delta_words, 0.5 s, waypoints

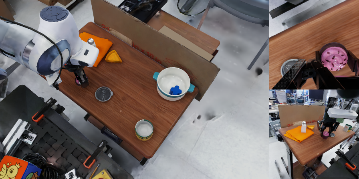R -203 752 414, -1 100 -1, -48 0 88, 51. Camera 792, 0 90 44, 100 0 0

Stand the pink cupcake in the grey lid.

R right 83 up 37 near 46 tipright 1 close 40
